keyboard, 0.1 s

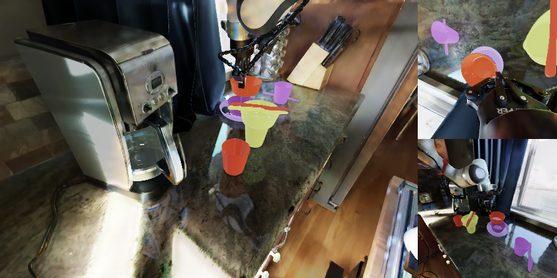R 118 274 692, 12 97 20, -40 23 -89, 2. Camera 426, 0 60 80, 100 0 0

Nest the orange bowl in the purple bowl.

> f4 w1 x2
